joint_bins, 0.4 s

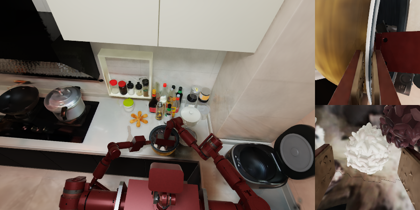R joints -20 110 35 -21 55 89 35, 447 -5 48, -16 12 -98, 2 -99 -12, 47. L joints 64 88 -62 -102 -47 66 -62, 441 100 136, 38 -82 -42, 18 -38 91, 4. Camera -95 33 1224, 64 2 -77, 7 -100 3

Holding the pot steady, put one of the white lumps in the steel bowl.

127 129 128 131 127 126 126 163 128 128 128 128 128 128 128 0
